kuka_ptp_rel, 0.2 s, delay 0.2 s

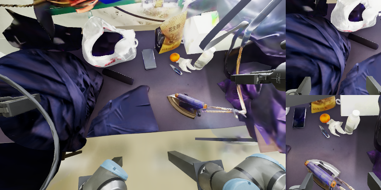R joints -67 -60 -115 -71 82 18, 413 -317 374, 45 2 -89, 5 -100 0, 88. L joints -46 -53 -109 -85 72 40, 373 358 433, 51 1 -86, -1 -100 -1, 88. Camera 255 68 745, 31 -7 -95, -10 -99 4

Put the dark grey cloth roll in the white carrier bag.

R: PTP_REL {A1 5.87, A2 -5.78, A3 -4.04, A4 6.57, A5 -1.91, A6 2.96}
